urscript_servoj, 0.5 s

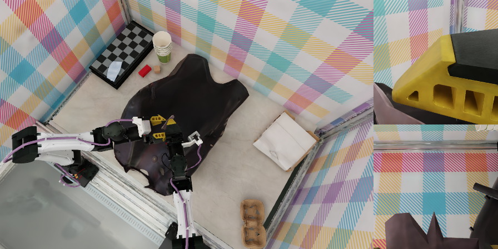R joints 41 81 43 39 -4 90, 336 -4 290, 72 70 1, 1 0 -100, 49. L joints -44 75 40 35 0 0, 309 7 297, 72 -70 0, -70 -72 0, 44. Camera 110 -223 1293, 24 16 -96, 55 -83 0
servoj([0.7084, 1.4056, 0.7449, 0.6736, -0.0670, 1.5722]) # right
rq_move(121) # right
servoj([-0.7732, 1.3015, 0.7041, 0.6061, 0.0035, 0.0004]) # left
rq_move(135) # left

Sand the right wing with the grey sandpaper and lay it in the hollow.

servoj([0.7072, 1.4048, 0.7464, 0.6655, -0.0747, 1.5739]) # right
rq_move(236) # right
servoj([-0.6808, 1.3056, 0.7123, 0.6063, 0.0994, 0.0017]) # left
rq_move(255) # left
